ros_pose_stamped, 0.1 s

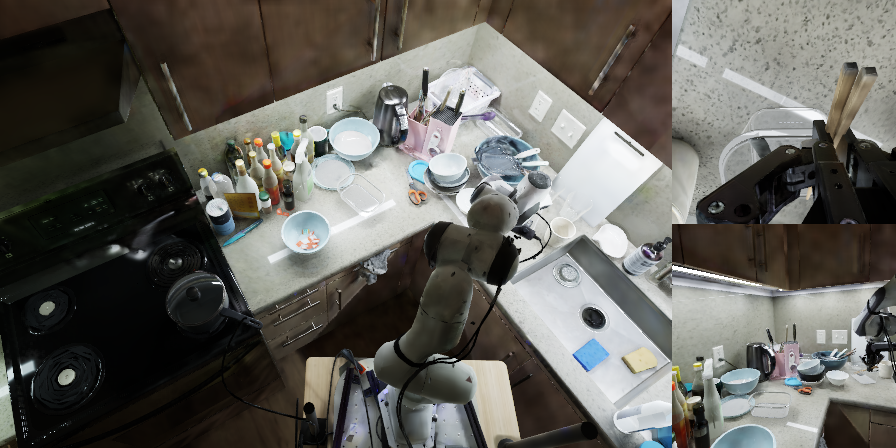R 581 -407 108, 14 -8 -99, 53 85 0, 11. Camera -256 219 1456, 53 0 -85, 1 -100 0
pose: {position: {x: 0.5814, y: -0.4071, z: 0.1082}, orientation: {x: 0.272, y: 0.959, z: -0.021, w: 0.078}}
gripper: {position: 0.0113}

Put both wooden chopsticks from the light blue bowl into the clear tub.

pose: {position: {x: 0.5814, y: -0.4071, z: 0.1082}, orientation: {x: 0.273, y: 0.959, z: -0.020, w: 0.078}}
gripper: {position: 0.0436}
